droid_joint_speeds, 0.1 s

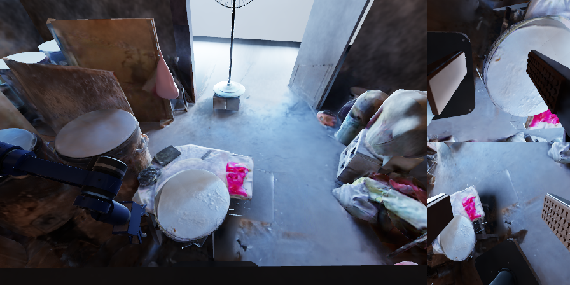R joints 100 -37 -145 -53 -143 -80, 250 -498 676, 59 1 -81, -49 -79 -36, 75. L joints 20 49 -122 127 -72 -13, 274 246 243, 25 1 -97, 97 3 25, 56. Torso joints 119. Base. Camera 22 2 905, 70 0 -71, -1 -100 0

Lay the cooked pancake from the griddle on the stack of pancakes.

[0.00, 0.00, 0.00, 0.00, 0.00, 0.00, 0.00, -0.04, -0.13, -0.12, -0.04, 0.01, 0.03, 0.24, 0.000, 0.000, 0.000, 0.00]
